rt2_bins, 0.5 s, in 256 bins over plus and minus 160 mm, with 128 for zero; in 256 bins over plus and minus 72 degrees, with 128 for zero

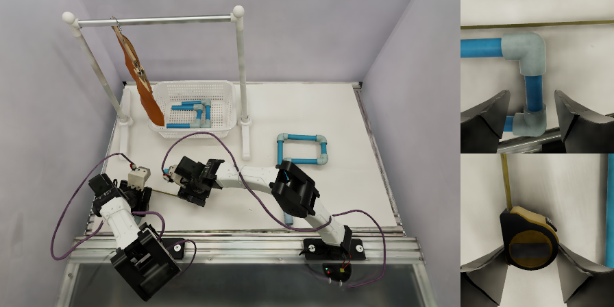R 186 163 27, 10 38 -92, 96 -27 -1, 54. L 146 375 40, 48 -13 -87, -27 -96 0, 53. Camera -164 49 967, 49 0 -87, 0 -100 0

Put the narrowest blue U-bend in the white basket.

0 131 40 146 128 128 129 166 128 128 126 128 129 128 218
